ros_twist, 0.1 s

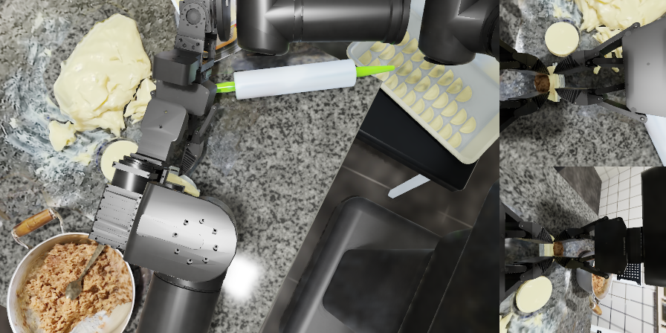R 440 -19 63, -20 84 -50, 97 24 0, 23. L 427 27 50, 5 -14 -99, -98 -18 -3, 30. Camera 271 44 752, 9 -17 -98, -89 -46 0

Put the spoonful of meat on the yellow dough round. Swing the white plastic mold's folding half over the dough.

right_twist: {linear: {x: 0.000, y: 0.000, z: 0.000}, angular: {x: 0.00, y: 0.00, z: 0.00}}
right_gripper: {position: 0.020}
left_twist: {linear: {x: 0.004, y: -0.007, z: -0.028}, angular: {x: 0.03, y: 0.00, z: 0.01}}
left_gripper: {position: 0.027}
